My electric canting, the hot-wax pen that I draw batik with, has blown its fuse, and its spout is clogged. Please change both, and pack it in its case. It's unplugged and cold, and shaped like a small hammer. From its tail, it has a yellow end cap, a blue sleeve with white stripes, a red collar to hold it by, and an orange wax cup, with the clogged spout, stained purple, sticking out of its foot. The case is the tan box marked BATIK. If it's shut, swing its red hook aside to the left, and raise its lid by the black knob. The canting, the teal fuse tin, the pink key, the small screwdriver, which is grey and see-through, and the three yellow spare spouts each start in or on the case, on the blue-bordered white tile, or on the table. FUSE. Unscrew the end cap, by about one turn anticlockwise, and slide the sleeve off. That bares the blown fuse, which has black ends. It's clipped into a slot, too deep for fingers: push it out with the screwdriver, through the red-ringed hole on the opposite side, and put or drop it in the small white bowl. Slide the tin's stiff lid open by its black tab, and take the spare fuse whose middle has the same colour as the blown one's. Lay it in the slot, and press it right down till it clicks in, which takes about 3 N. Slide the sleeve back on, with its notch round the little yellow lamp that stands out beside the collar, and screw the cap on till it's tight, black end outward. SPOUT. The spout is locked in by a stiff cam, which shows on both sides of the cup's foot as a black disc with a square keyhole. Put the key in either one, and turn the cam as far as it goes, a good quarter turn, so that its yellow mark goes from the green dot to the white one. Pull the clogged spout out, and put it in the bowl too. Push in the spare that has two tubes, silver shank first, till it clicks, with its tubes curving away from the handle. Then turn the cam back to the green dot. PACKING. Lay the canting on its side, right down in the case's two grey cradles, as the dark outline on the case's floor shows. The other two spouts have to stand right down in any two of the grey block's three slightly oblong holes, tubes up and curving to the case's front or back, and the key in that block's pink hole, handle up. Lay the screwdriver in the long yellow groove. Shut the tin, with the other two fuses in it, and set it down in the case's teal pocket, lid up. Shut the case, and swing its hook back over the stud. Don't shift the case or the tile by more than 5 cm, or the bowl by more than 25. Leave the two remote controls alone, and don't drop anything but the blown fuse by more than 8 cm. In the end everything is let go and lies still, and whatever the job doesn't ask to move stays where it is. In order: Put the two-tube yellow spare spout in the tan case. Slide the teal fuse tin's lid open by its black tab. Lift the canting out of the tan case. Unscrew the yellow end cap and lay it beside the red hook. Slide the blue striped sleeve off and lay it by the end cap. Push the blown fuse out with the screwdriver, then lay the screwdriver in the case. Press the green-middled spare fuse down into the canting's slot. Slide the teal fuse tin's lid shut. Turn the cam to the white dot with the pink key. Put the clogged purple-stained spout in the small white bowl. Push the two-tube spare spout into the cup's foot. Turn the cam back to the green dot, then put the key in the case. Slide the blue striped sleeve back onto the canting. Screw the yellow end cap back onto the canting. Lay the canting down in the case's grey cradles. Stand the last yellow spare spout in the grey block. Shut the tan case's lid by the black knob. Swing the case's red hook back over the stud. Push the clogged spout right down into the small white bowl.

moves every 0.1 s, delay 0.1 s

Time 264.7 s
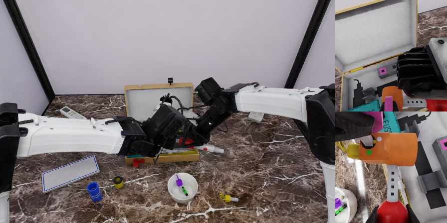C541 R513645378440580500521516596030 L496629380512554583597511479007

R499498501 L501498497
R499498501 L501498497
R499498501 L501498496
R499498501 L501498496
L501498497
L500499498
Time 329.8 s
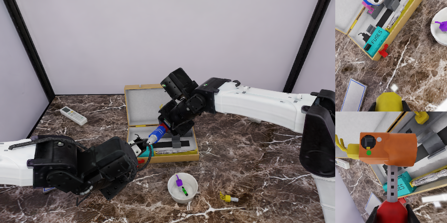C541 R496631384457580541565559452030 L468630341515577562567538436029

hold
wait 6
R502499499 L503496499501496494490
R502499498 L506493498501491488490
R503499498 L508489497502486483490
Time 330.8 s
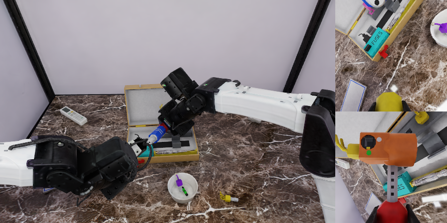C541 R496631384457580541565559452030 L469629340517576563569537437029

R504499497 L508487498503482479490
R504499497 L508486499503480477490
R505499496 L508485501503479475490
R506499496 L508485502502479475490
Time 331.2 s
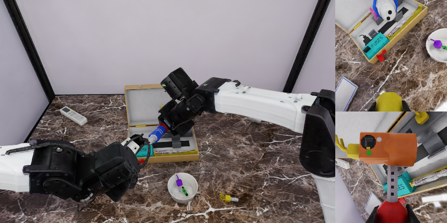C541 R496631384457580541565559452030 L472626339521571567583524449029

R507499495 L508485502502479474490
R507497495 L508485502502480474490
R506495496 L509485502502480473490
R505492496 L509485503502480473490
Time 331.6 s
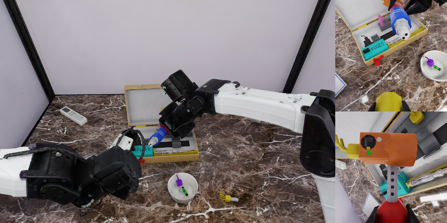C541 R498633383458582540566557451030 L474623338524566571593504464029

R505491497 L509486503501480473490
R506492496 L509486503501481473490
R506492496 L509487504501482473490
R505493497 L510488504500482473490
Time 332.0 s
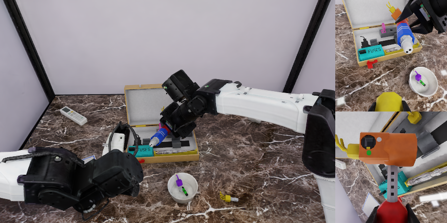C541 R499633382459582540566557451030 L477620338527559576596481480029

R504492497 L511489505500483473490
R504492498 L511491505499483473490
R505493497 L512492505499484474490
R505492497 L512494505499484474490
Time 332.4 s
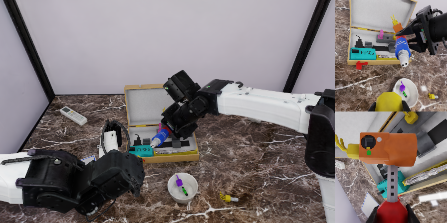C541 R499633382459582540566557451030 L480617338531553579590457494029

R504492498502500502490 L512495506499485474490
R504491498502500502490 L512495507498485473490
R503492498502500502490 L512495508498486473490
R504492498502500502490 L511498509498486474490
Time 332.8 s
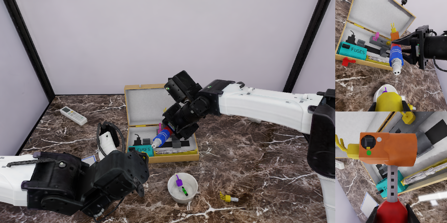C541 R500633381459582540566557451030 L484614339533546582576435506029

R505492497502500502490 L510500511498486474490
R505493497502500502490 L508504512497487474490
R505493497502500502490 L507506513497487474490
R503492498503500503490 L505510514497490481490
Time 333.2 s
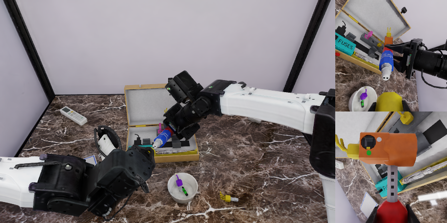C541 R501633381459582539566556451030 L487612341536539585555418515029

R502493499503500503490 L504510515498492487490
R502492500503500503490 L501511516499494493490
R501492500502500502490 L500513516499495496490
R501492500 L500514515499496497490
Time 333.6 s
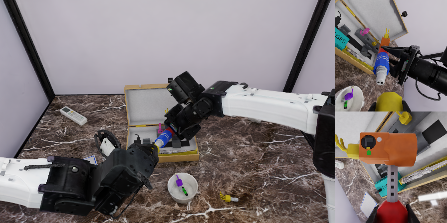C541 R501632380458582540566557451030 L489612343536536586543412519029

R500494501 L500515514499497498490
R500498500 L499515511
L499514508
R500502500 L499514505
